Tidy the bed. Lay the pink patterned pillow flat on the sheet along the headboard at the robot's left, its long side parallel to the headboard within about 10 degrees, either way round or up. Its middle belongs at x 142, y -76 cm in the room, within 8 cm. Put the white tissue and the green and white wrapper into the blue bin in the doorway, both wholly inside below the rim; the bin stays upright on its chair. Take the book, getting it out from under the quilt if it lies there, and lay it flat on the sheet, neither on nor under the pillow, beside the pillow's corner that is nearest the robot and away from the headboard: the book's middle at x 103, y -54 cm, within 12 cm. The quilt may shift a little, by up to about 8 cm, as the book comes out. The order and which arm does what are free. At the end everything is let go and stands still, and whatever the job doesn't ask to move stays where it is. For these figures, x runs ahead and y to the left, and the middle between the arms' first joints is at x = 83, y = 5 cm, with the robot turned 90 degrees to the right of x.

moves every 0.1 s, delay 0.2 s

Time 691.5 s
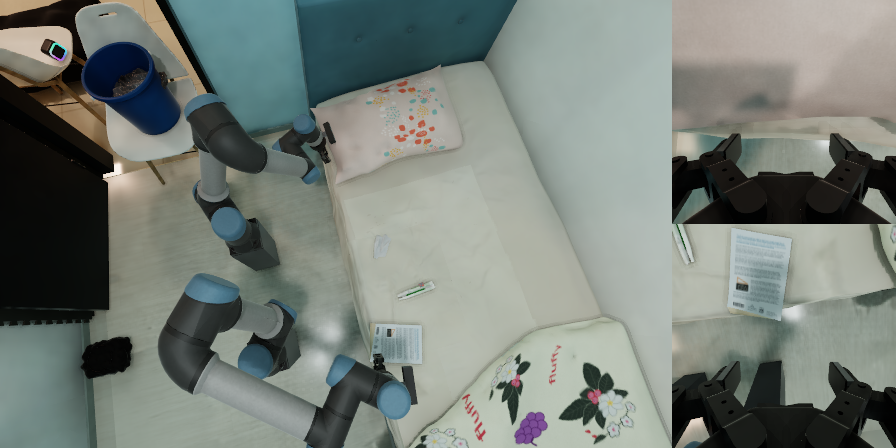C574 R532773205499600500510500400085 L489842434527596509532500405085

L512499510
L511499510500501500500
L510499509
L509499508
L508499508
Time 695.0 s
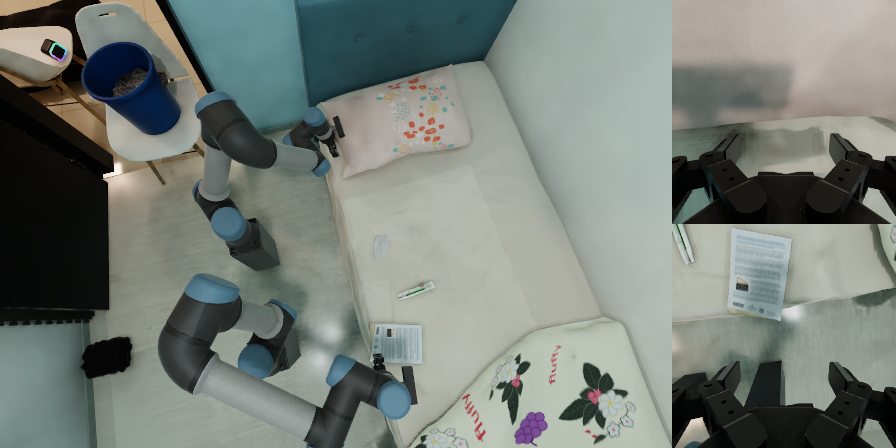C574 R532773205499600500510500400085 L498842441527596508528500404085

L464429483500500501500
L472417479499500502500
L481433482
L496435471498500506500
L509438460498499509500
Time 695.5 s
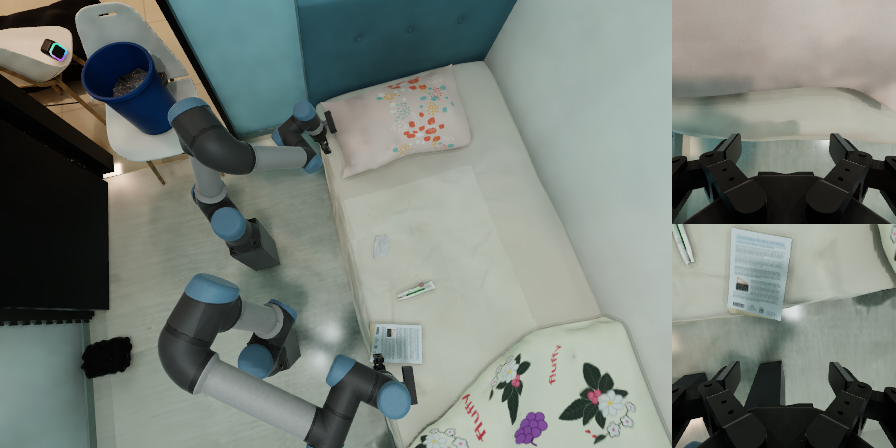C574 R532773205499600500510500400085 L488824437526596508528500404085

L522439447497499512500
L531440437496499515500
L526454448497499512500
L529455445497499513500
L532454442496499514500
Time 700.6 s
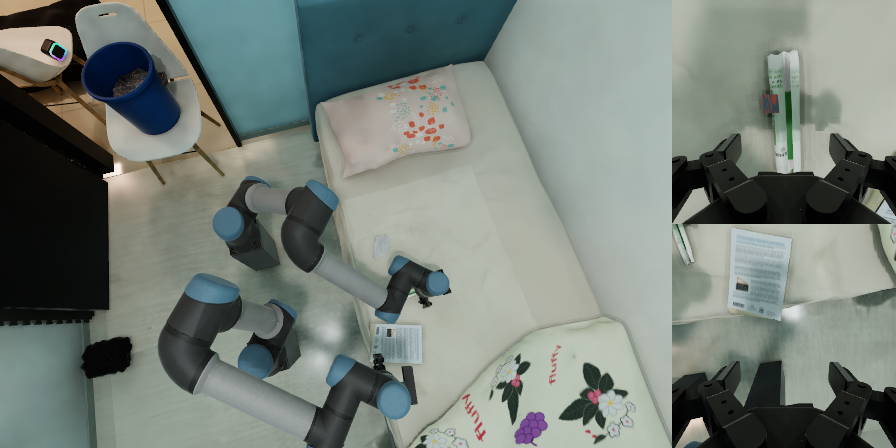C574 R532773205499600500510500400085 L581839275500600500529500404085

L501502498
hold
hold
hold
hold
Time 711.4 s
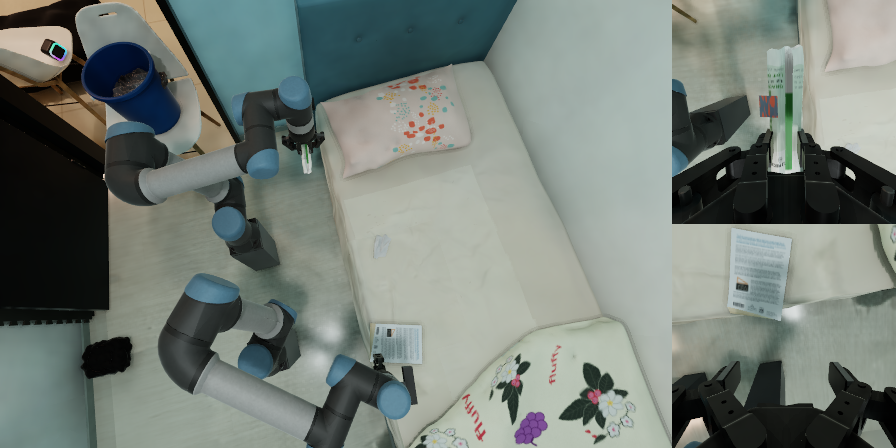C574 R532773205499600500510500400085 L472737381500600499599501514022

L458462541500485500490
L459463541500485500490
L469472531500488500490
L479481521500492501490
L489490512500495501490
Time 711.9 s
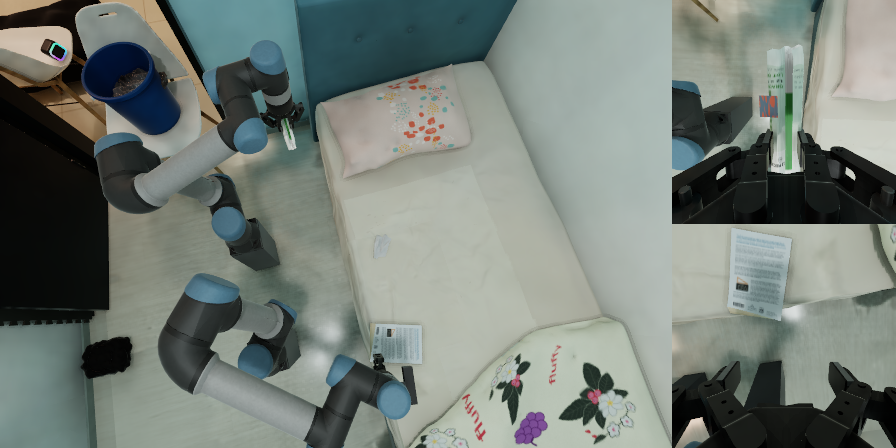C574 R532773205499600500510500400085 L458724395500600500595500531022

L495495506
L499498503
L501500502
hold
hold
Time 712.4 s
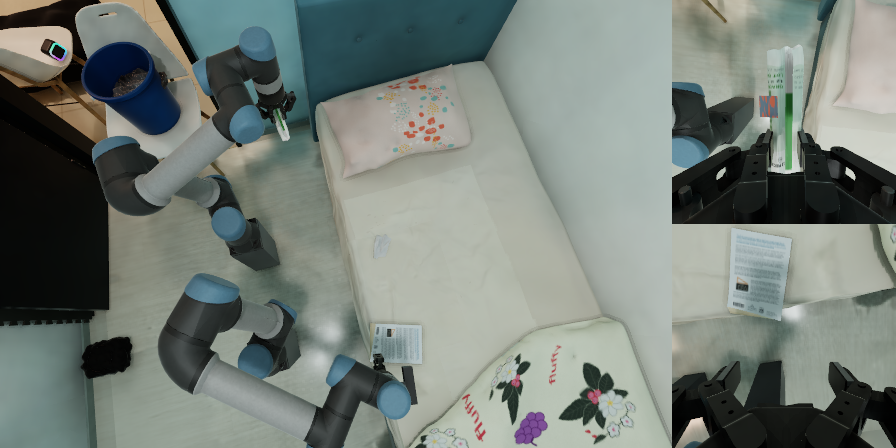C574 R532773205499600500510500400085 L454721398500600500593501536022

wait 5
L499500502
L498499510500496499490
L495499522501492498490
L490499538502485497490
L484498555503479497490
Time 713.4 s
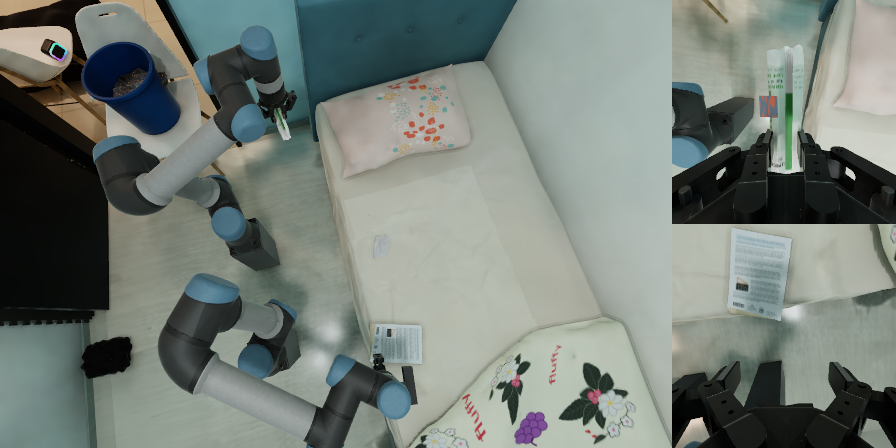C574 R532773205499600500510500400085 L454721400499600500593501538022

L475498571504473496490
L463499587505467496490
L447500600506462495490
L430501610507457495490
L440501587505466496490
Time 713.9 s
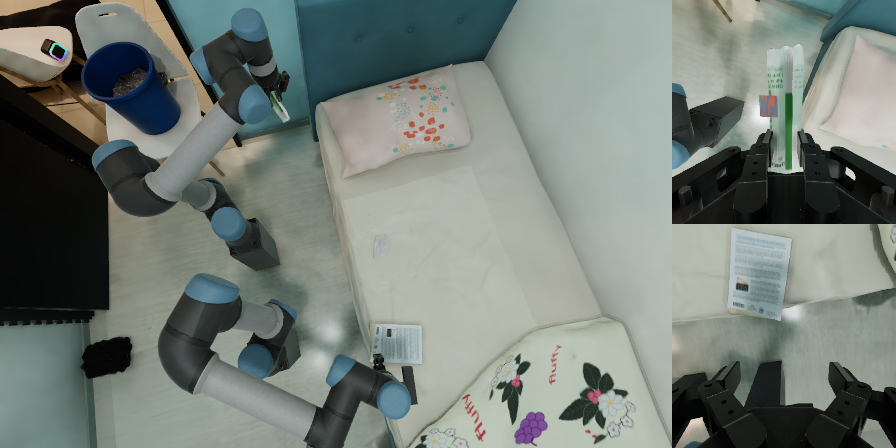C574 R532773205499600500510500400085 L449720417502600503582496557022

L423502591506463496490
L405503593507461497490
L420502574506469498490
L398504578507464498490
L375506578507460498490
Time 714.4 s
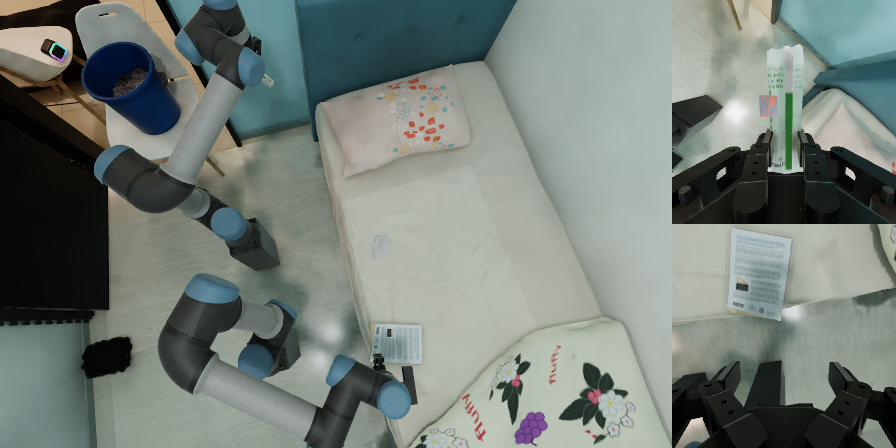C574 R532773205499600500510500400085 L429721445504599511553489584022

L396505561506468498490
L372507560507464498490
L403505541505473499490
L378507540506468499490
L355509535507464500490
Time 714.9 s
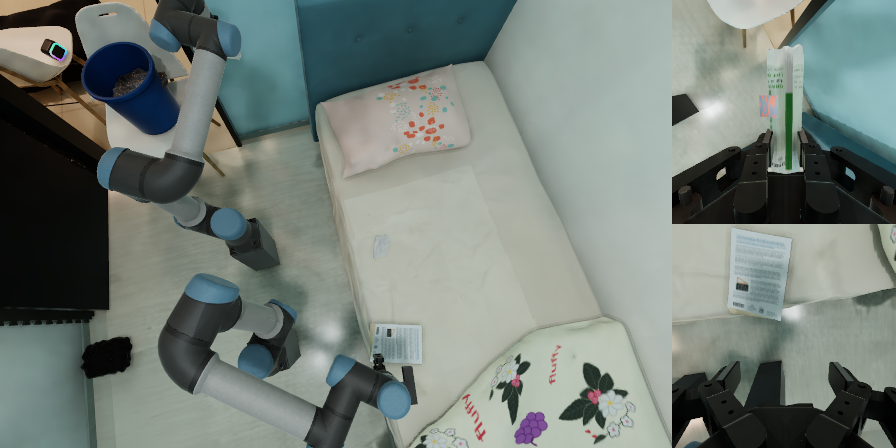C574 R532773205499600500510500400085 L397723467501598518520482596022

L379507526506471500490
L359509519507467500490
L395507510505476500490
L378508503505473500490
L365510495506470501490
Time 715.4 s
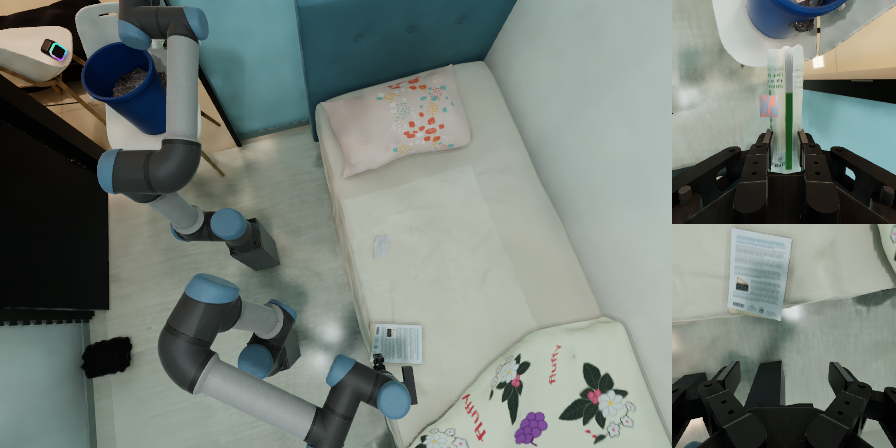C574 R532773205499600500510500400085 L360725477494597524488476596022

L390508493504476501490
L381509486505474501490
L384509480505475501490
L386510475505476501490
L398509474504479501490
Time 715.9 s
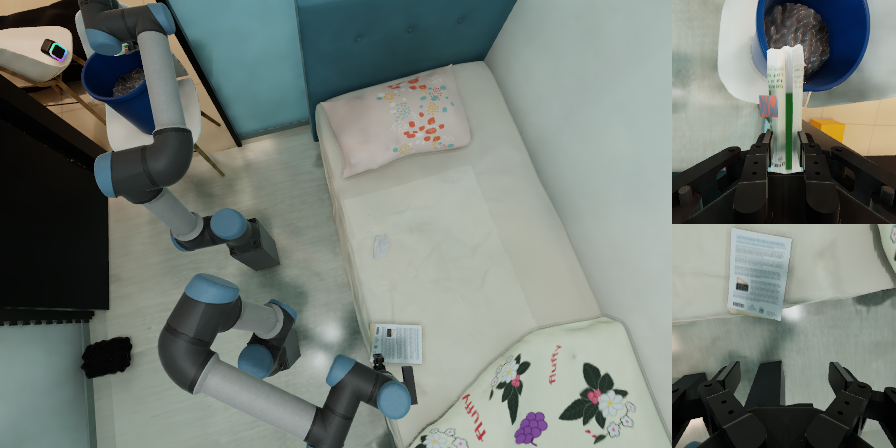C574 R532773205499600500510500400085 L325727476487596526463471588022

L421507478503484501490
L448505484502489501490
L469503490501493501490
L484501495500496501490
L492501497
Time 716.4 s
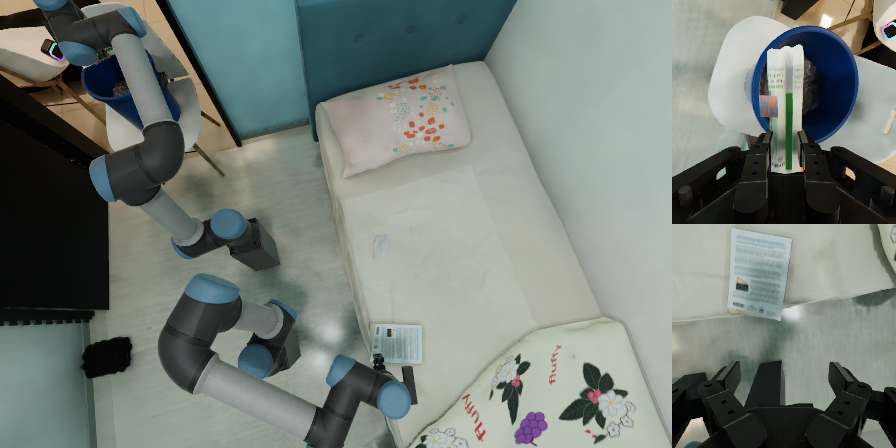C574 R532773205499600500510500400085 L297730469480594527446467577022

L496500499
L497500499
hold
hold
hold
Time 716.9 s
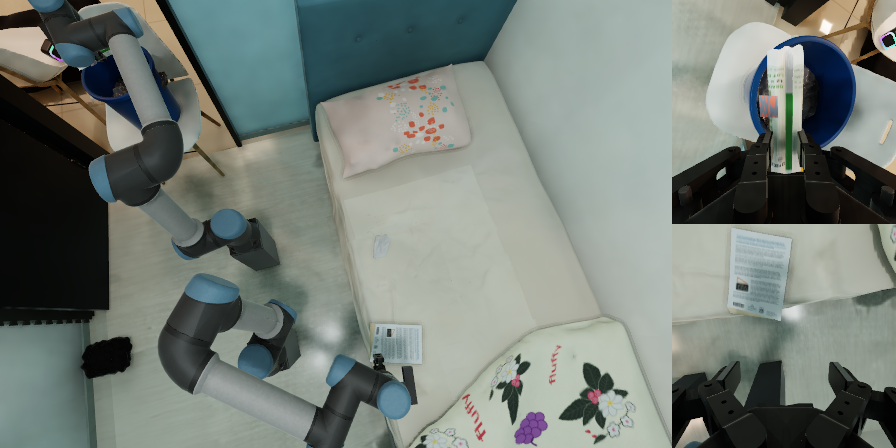C574 R532773205499600500510500400085 L295730469479594526445466576022

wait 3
L497509507500499499490
L486532523499495497490
L470567545498490494490
L454609566497484490490
L459597557497486491490
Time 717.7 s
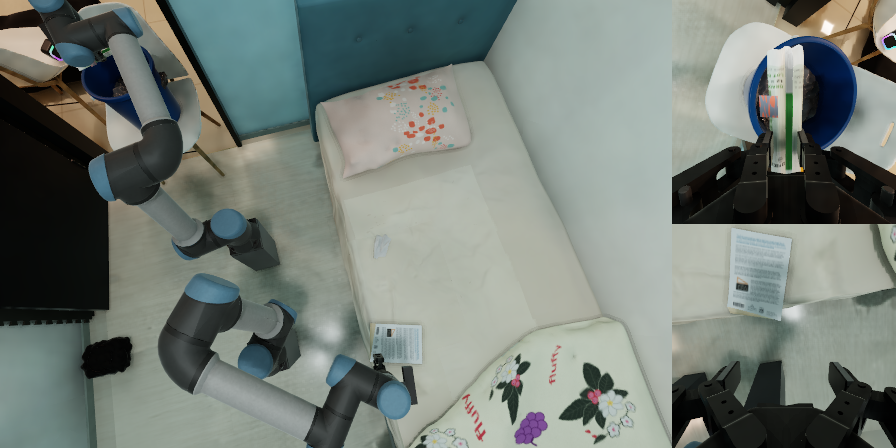C574 R532773205499600500510500400085 L293734472480595525443468575022

L452626564496482490490
L464597546497486493490
L459623549496483491490
L469595535497487494490
L466616536497485492490
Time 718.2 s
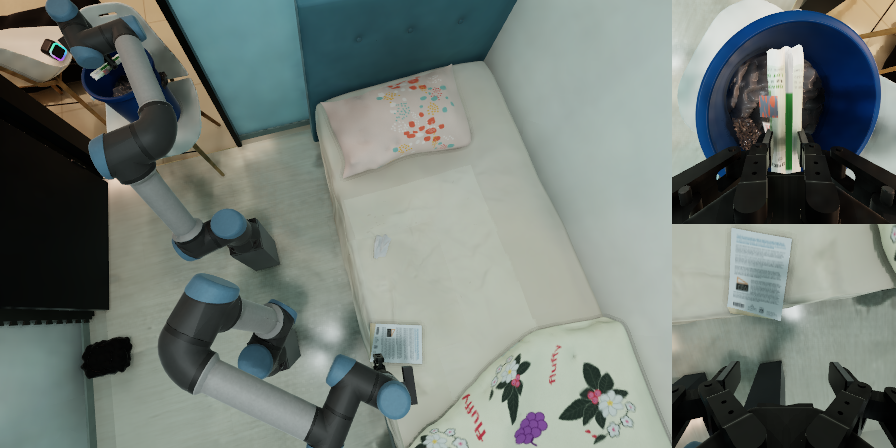C574 R532773205499600500510500400085 L281763488485597519430476567022

L467621532496484492490
L474597524497487494490
L480582518498489495490
L488553511499493497490
L493532506499496498490
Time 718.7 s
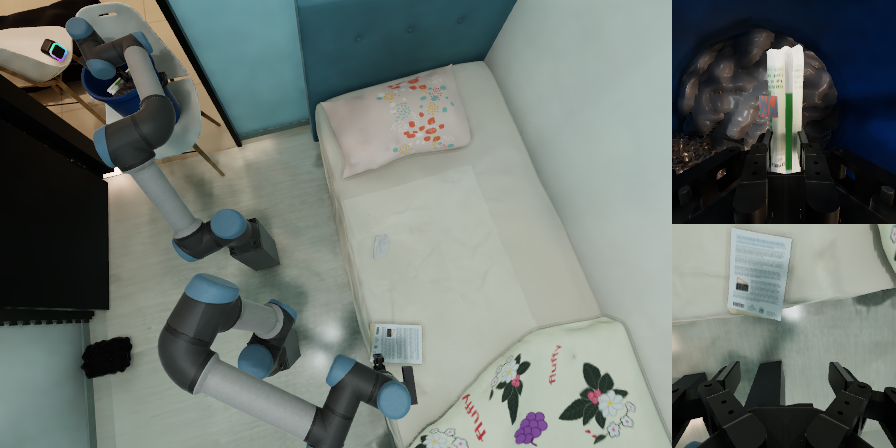C574 R532773205499600500510500400085 L271796498490599513419484556022

L496517503
L498508502
L499504501
L500502501
hold
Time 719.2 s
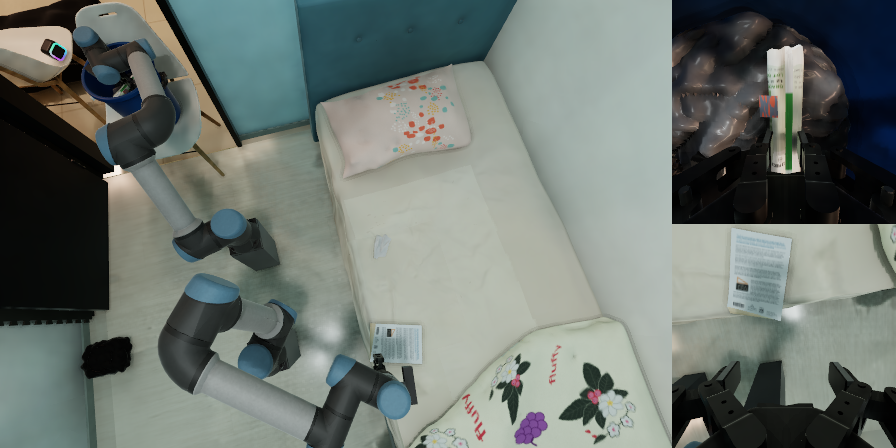C574 R532773205499600500510500400085 L269806500491599512416486553022

hold
hold
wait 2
L500499500500500500531
L500498500500500500531
L500497500500500500531
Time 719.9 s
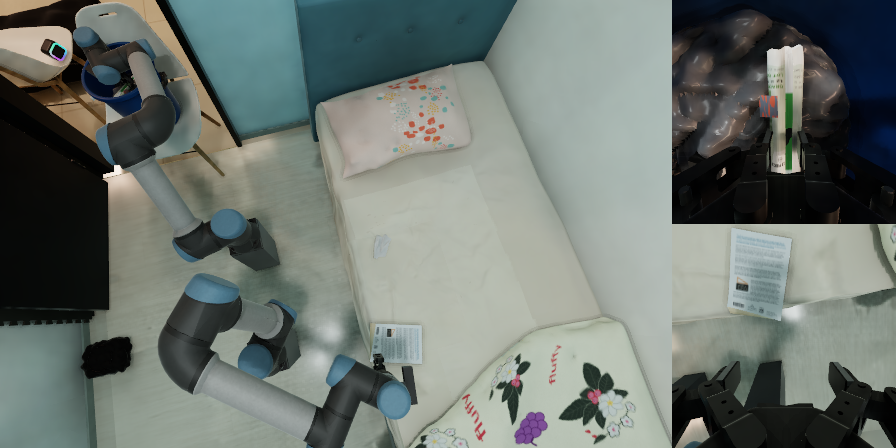C574 R532773205499600500510500400085 L269807500491599512416486552022

L500496500501500500531
L501486499501500500522
L501476499501500500507
L502452497
L503431496
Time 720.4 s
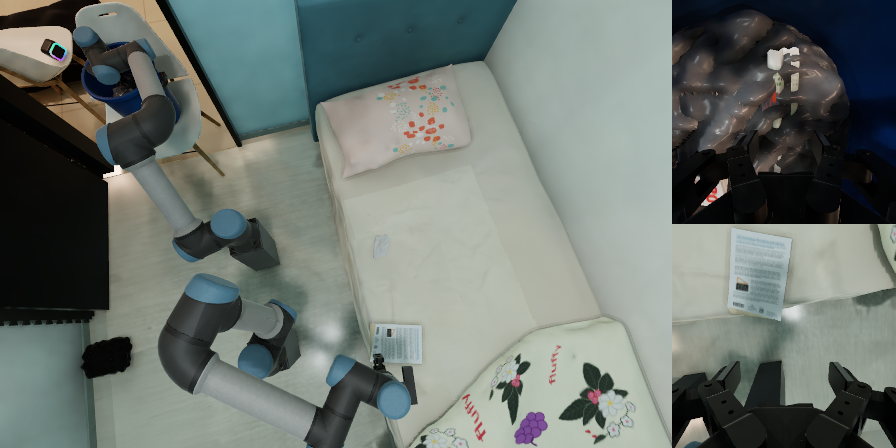C574 R532773205499600500510500400085 L269806500492599512416487552053

L504414494
L503427495
L505422494
L514423485500503500500
L524420475499505500500
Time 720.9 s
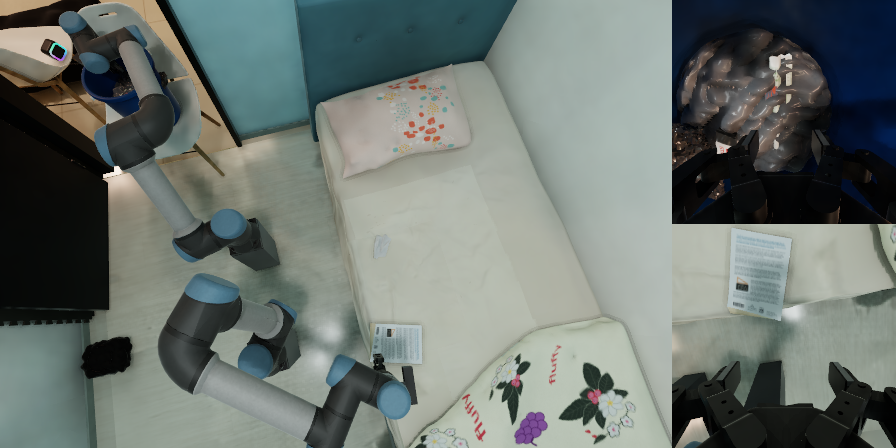C574 R532773205499600500510500400085 L269787499492599512416487552052

L523437477499505500508
L534442468498507500508
L542446460498509499508
L551447452497511499512
L542458460497510499505
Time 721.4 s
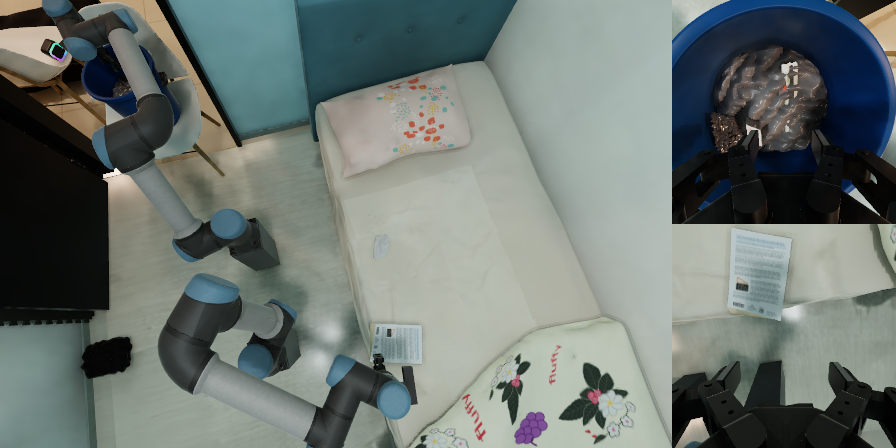C574 R532773205499600500510500400085 L275770493493599511418488556056

L546458456497510499505
L549456453497511499509
L554452448496512498505
L544461458497510499509
L547459455497511498509
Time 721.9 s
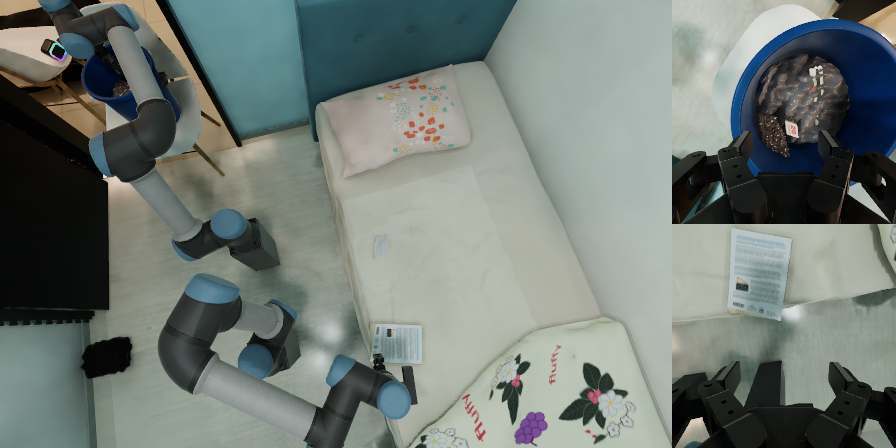C574 R532773205499600500510500400085 L288757480495600508424491564064

L549458453497511498505
L554453448496512498509
L544462458497510499506
L547460455497510499505
L549458453497511499509
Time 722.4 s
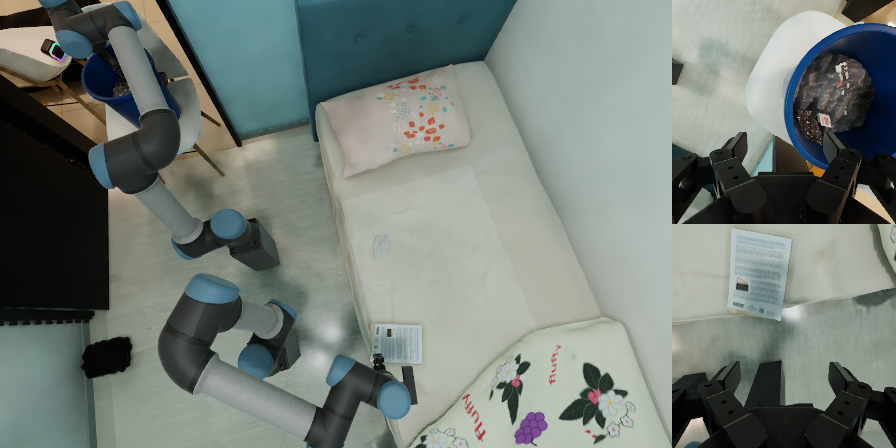C574 R532773205499600500510500400085 L302744466498600505431495572074

L554454448497512498505
L544463457497510498507
L539467462497509499506
L534471467498508499500
L525479476498506499500
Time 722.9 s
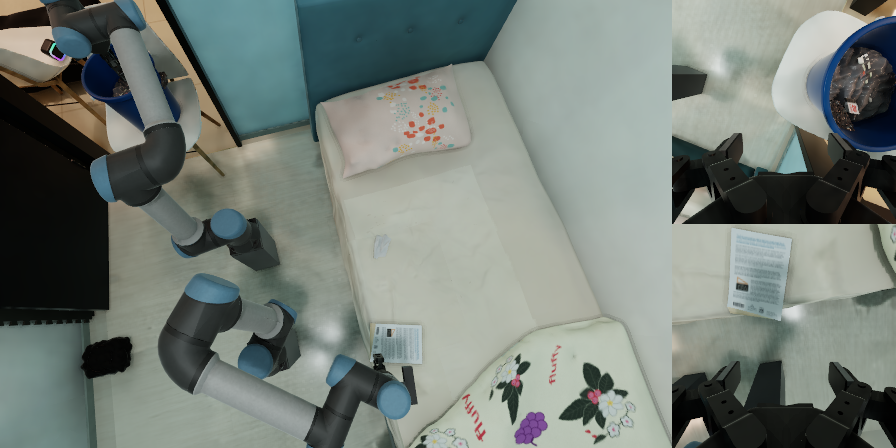C574 R532773205499600500510500400085 L316732453500600502439499579082

L517486483499504500500
L510492490
L506495494
L503497497
L502498498
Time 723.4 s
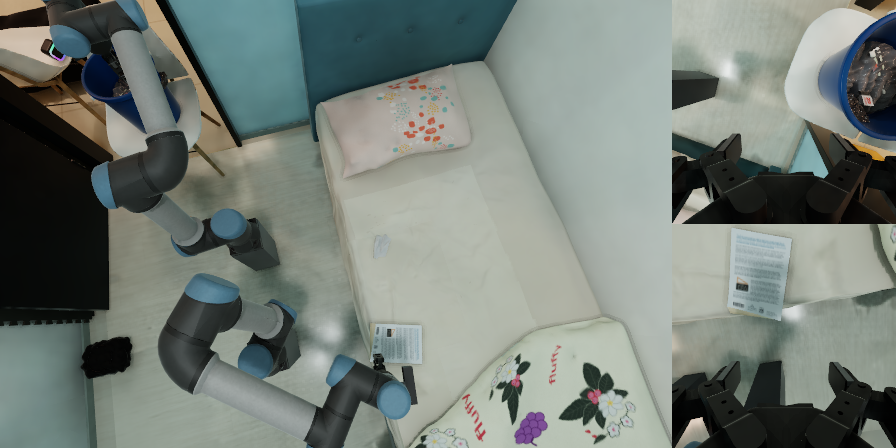C574 R532773205499600500510500400085 L323726446501600500443501582085

L501499498
hold
hold
hold
hold
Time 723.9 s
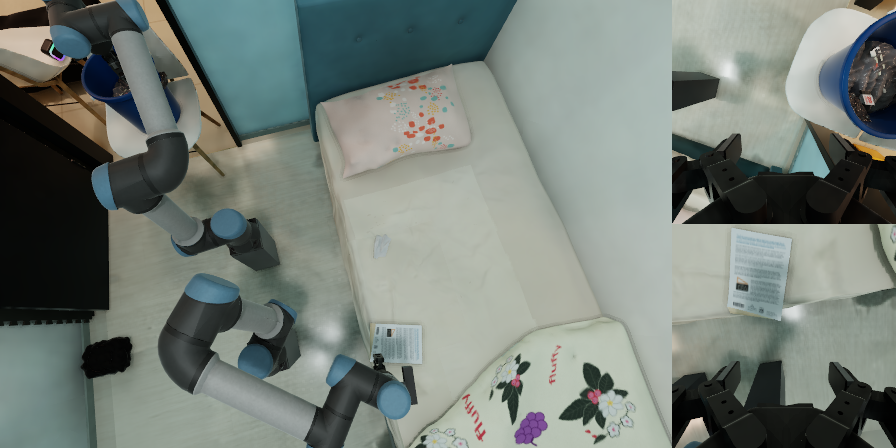C574 R532773205499600500510500400085 L324726446500600500444500583085

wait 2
L503500502
L514502504500502499500
L530504508500505499500
L550506511500509499500
L572510513500513500500
L593513513500517500500
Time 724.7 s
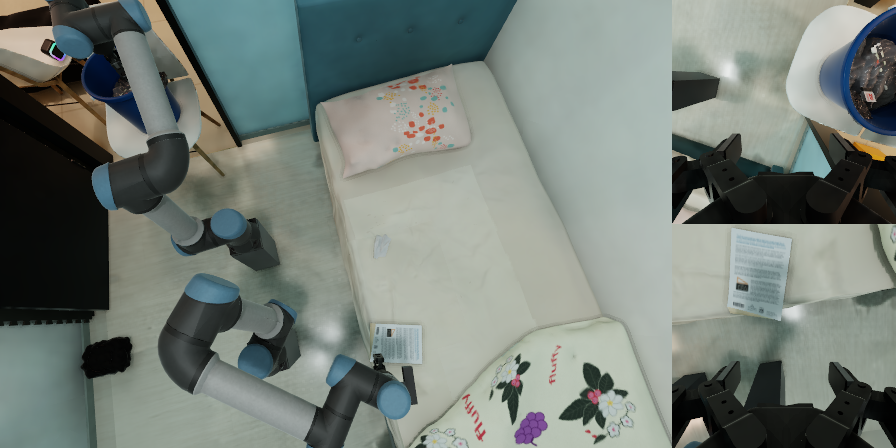C574 R532773205499600500510500400085 L328726447500600500446501584085

L611517509500520500500
L627522502500523500500
L601518499500519500500
L609522490500521500500
L615527480500523500500
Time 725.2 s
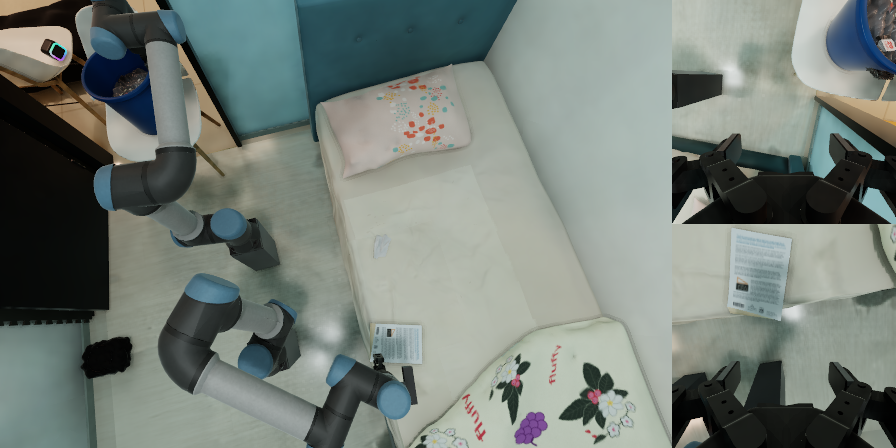C574 R532773205499600500510500400085 L358731450500600500464501593085

L628533468500527500500
L603528471500522500500
L607533460500524500500
L607538449500526500500
L612546435500530500500
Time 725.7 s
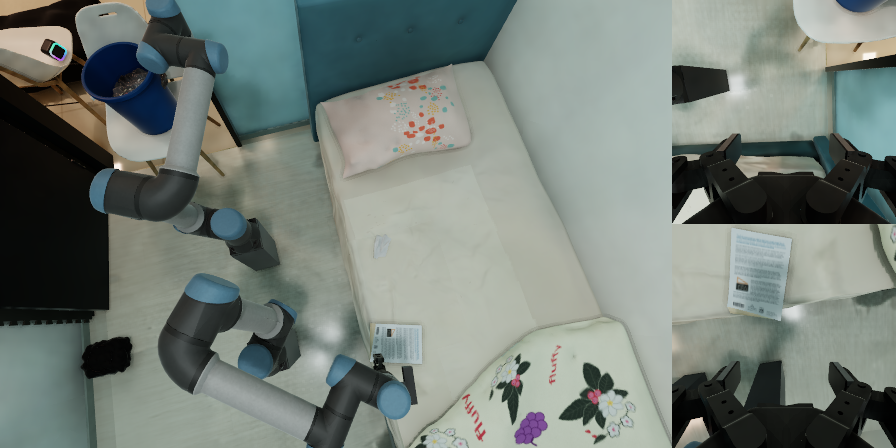C574 R532773205499600500510500400085 L392739443500600500487500599085

L587538445500524500500
L584543435500526500500
L578548428500527500500
L576555417500530500500
L571561410500531500500
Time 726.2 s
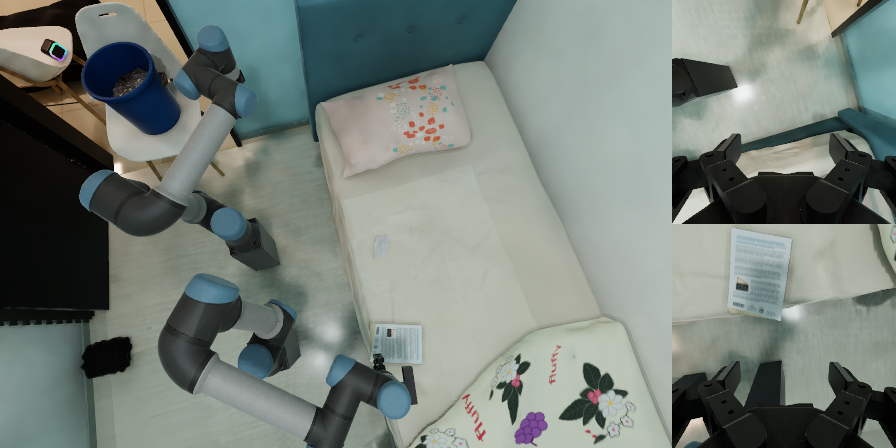C574 R532773205499600500510500400085 L421751426500600500514500599085

L551549429500524500500
L543551429500524500500
L535552430500524500500
L530555428500525500500
L525557429500525500500
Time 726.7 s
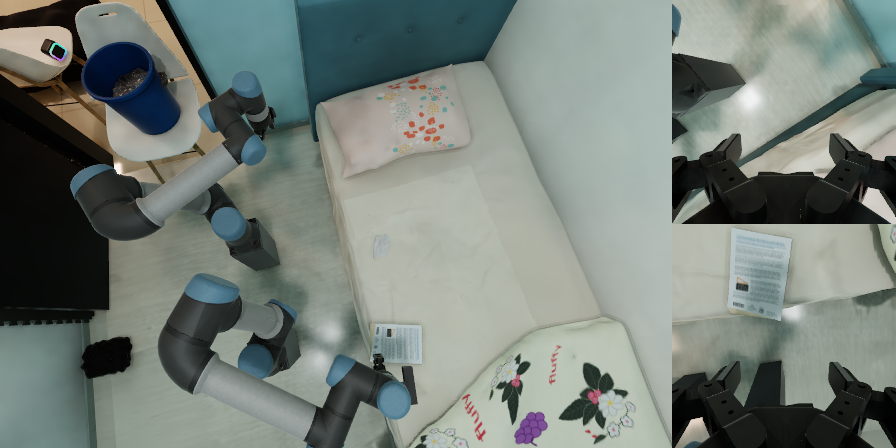C574 R532773205499600500510500400085 L438766405500600500539500592085

L519556434500524500500
L513551442500522500500
L509545451500519500500
L505537462500515501500
L503527473500511501500
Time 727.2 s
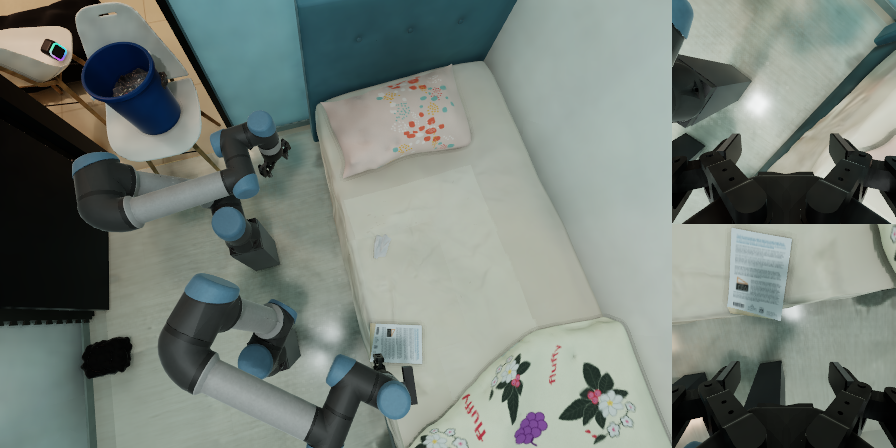C574 R532773205499600500510500400085 L445782384500600500561500579085

L501517483500507501500
L501510490500503500500
L500505495
L500503498
hold
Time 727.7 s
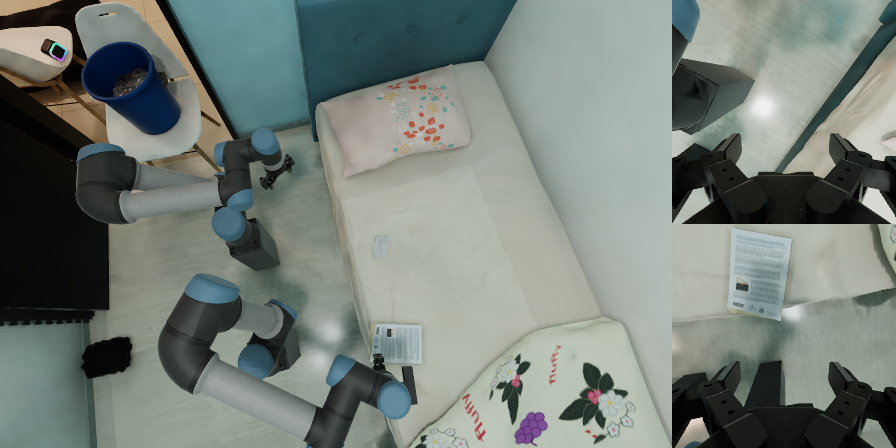C574 R532773205499600500510500400085 L446789376500600500570500572085

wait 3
L504499499500501500500
L514498498500504500500
L531498497500509500500
L552498494500515500500
L574499490500521500500
